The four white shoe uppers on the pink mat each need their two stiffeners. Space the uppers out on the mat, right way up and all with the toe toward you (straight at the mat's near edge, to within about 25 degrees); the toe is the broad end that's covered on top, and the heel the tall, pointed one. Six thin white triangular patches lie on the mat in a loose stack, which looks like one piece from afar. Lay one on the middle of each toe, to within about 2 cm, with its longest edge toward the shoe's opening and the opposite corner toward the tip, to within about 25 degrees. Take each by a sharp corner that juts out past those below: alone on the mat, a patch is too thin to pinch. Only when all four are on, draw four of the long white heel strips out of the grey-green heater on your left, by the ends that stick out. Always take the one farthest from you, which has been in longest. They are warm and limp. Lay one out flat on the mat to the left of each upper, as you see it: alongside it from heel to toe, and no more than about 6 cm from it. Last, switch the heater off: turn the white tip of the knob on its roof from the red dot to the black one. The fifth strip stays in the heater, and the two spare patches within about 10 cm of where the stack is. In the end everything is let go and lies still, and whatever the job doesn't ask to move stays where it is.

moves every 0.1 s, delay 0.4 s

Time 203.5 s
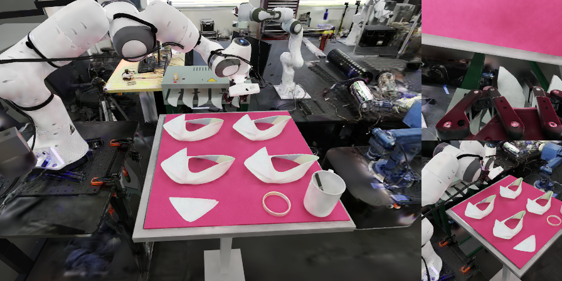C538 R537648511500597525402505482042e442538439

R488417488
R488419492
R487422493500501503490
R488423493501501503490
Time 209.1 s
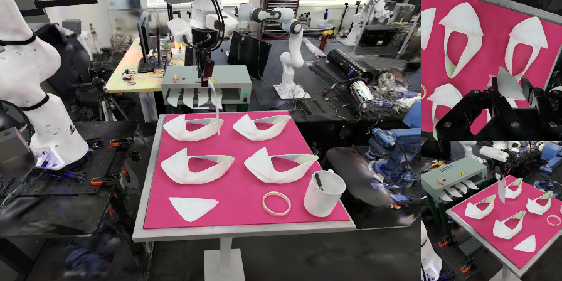C538 R497585432492600503476495597042e388483420

R481543490497501497490
R479536490497500497490
R472535490497500497490
R468533490497500497490
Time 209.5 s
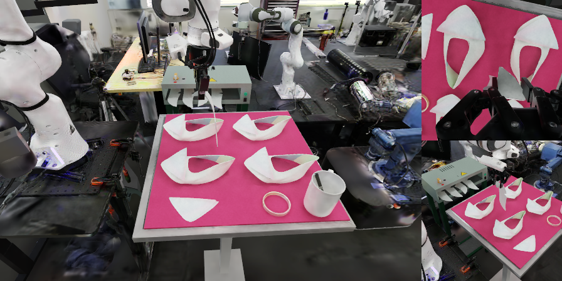C538 R495595431492600502479496598042e389483420

R469528491497500497490
R465529491497500496490
R463529490498500496490
R465525490498500496490
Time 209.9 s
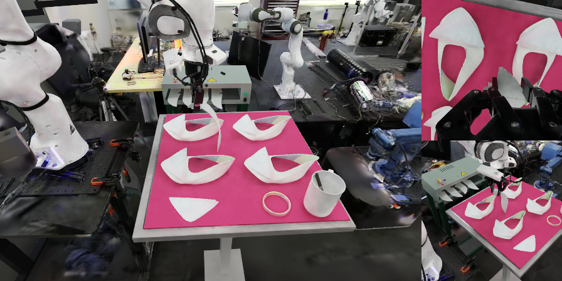C538 R489607431491600502480497598042e390484420

R465528490498500496490
R466531491498500496490
R469529492498500496490
R470533493498500496490
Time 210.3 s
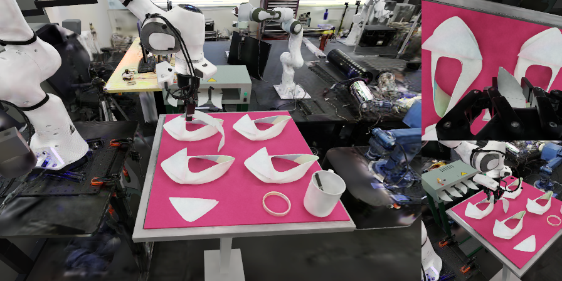C538 R481617430491600501479497598042e390483420

R472537493498500497490
R476536493498500497490
R478541493498499497490
R481541493498499497490
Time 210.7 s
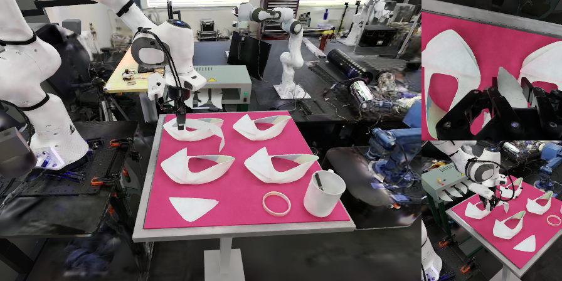C538 R474625430492600501480497598042e390484420

R483540494
R487529495
R489525496
R491521496
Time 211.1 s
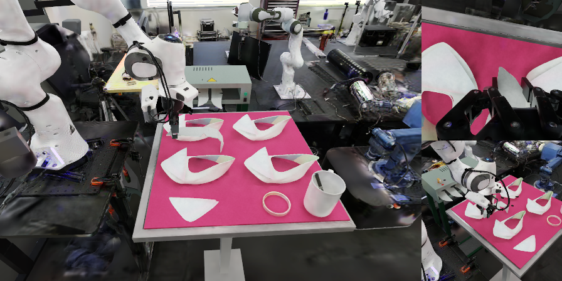C538 R468636429493600500479498598042e394485419

R491519497
R490517497
R490515497
R491512497
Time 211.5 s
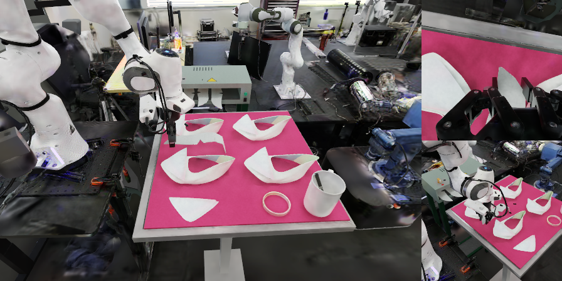C538 R465644429492600500480498598042e401488418

R491511497
R492510498
R491510498
R492508498e503502496
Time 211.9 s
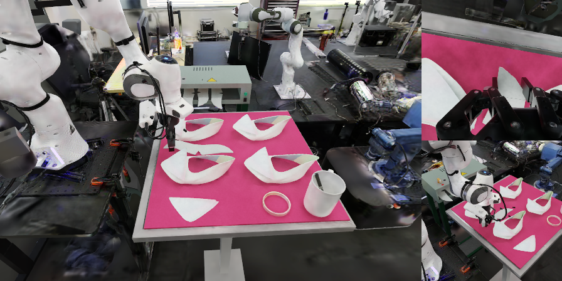C538 R464649428492600500480499598042e405490418

R493505498e501501495
R493502498
R494500498
R494499499
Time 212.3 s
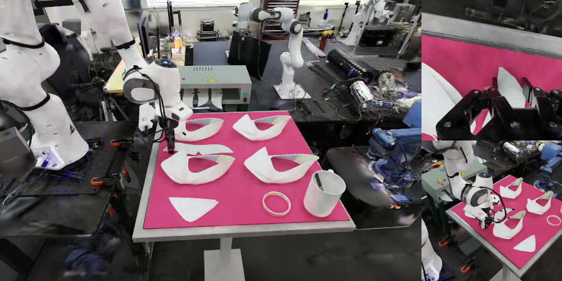C538 R463652428493600499480499598042e407491418

R494499499
R494499499
R495499499
R496498500
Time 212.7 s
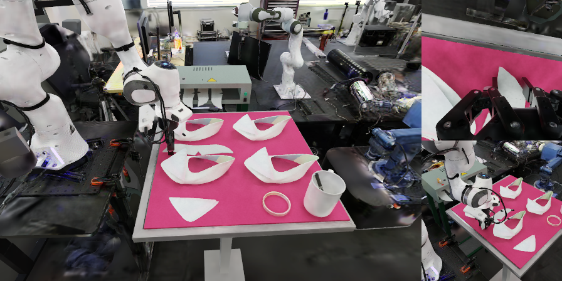C538 R463653428493600499479500598042e408491417

R498497500
R500497500
R501496499
R501497499
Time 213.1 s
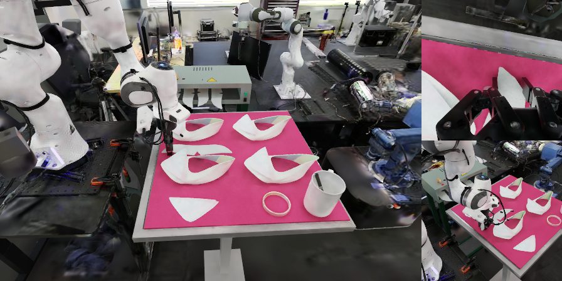C538 R462653428494600499479499598042e408491417

R500498499
hold
hold
hold
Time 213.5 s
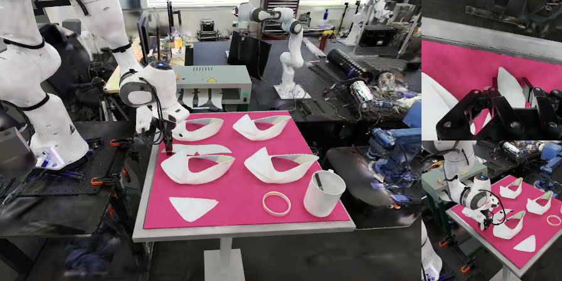C538 R462653428495600499479500598041e407491417

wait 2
R499500500500500501515
R500500500500500501515
R500500500500500501515
R500500500500500501508
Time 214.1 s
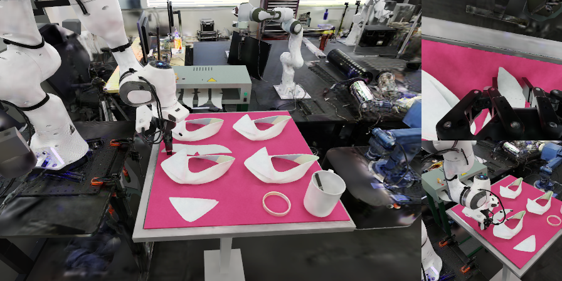C538 R462652428495600499479500598041e407491417

hold
hold
hold
hold
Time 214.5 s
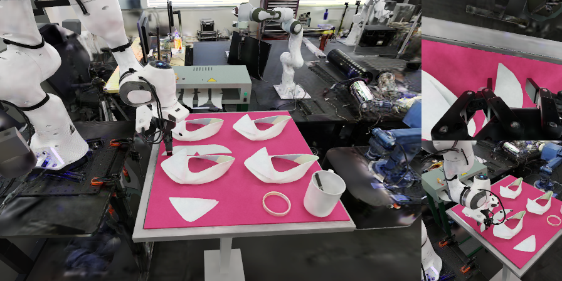C538 R462652428495600499479500598056e407491417

hold
hold
hold
R501486500
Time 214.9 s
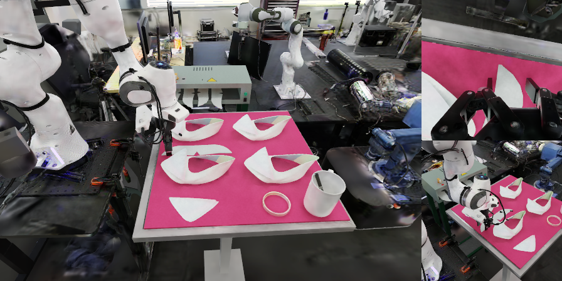C538 R461653428494600499479500598056e407491417

R500472500
R500449500
R500432499
R504426506501495498500
R507427513501490498500
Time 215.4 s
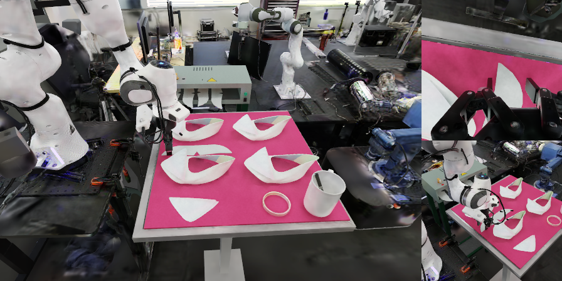C538 R462651428494600499480499598056e403489417

R513450524503485497500
R518473533504481497500
R518493533504482498500
R521504536505481500500
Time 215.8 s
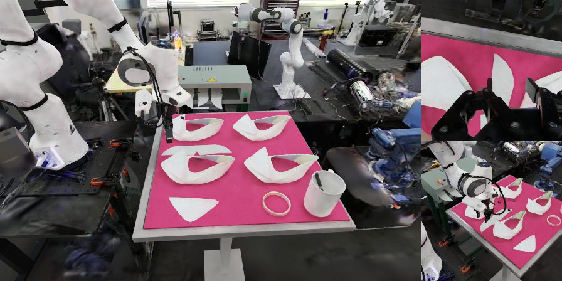C538 R464632430493600500477498597056e389484420

R525508539506480500500
R525509536506482500500
R528510539506482500500
R530511541506481499500
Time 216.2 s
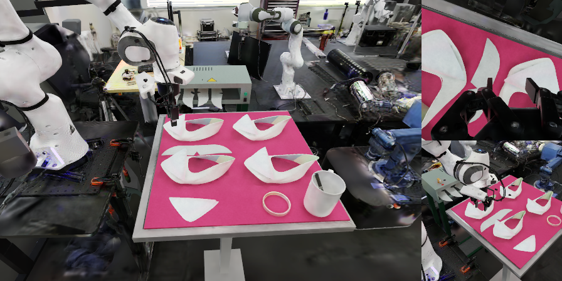C538 R468623438497600501460497592056e382482423

R527510538505482499500
R529511540506481499500
R530511541506480499500
R528511537505482499500
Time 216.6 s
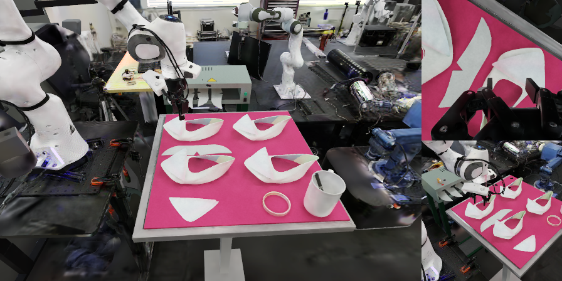C538 R474623447497600504446495584056e387483423

R529511539505482498500
R530512541505480498500
R528511536505482498500
R530512537504481498500
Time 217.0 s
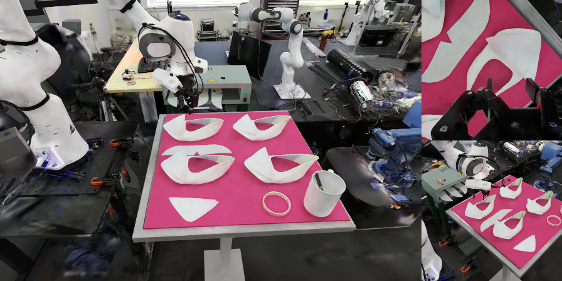C538 R481623459498600509430492571056e394485424

R531513538504480497500
R528513534503481497500
R529514537503481497504
R531514538503479497500
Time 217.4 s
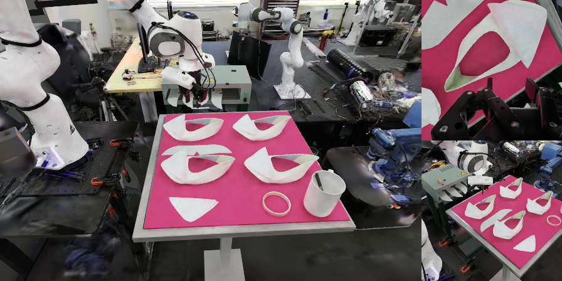C538 R488623470499599513418491557056e401488424

R529514534503481497500
R530514537504481496500
R531515538504480496500
R529516535503482496500
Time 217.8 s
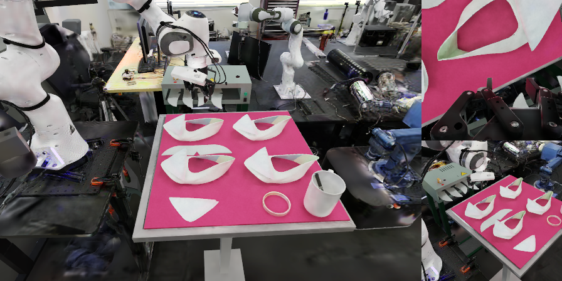C538 R494623480499599516409493540060e408492425

R530516537503481496500
R531517539503480495500
R529517535503482496500
R528526536502483496500
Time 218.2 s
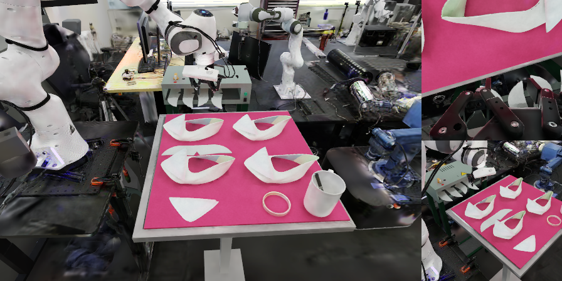C538 R501623491500598520403496523060e415496426

R527535535502484496500
R525541535502485496500
R520538528502489497500
R517540521501493498500
